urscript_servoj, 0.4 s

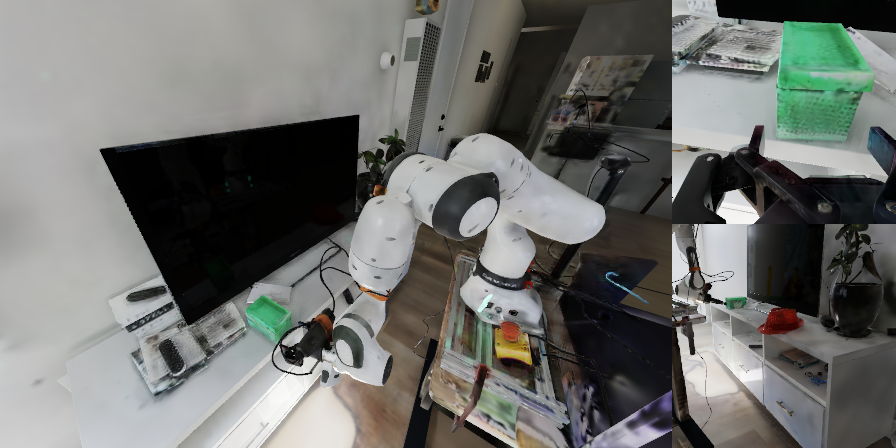R joints 51 61 -2 -111 -126 115 -6, 506 351 239, 93 -3 -36, -3 -100 2, 87. Camera 163 674 958, 41 -74 -53, -87 -50 2
servoj([0.8970, 1.0711, -0.0342, -1.9385, -2.2071, 2.0140, -0.1132])
rq_move(0)

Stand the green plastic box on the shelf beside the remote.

servoj([0.8625, 1.1293, -0.0489, -1.8420, -2.2173, 2.0135, -0.1151])
rq_move(1)
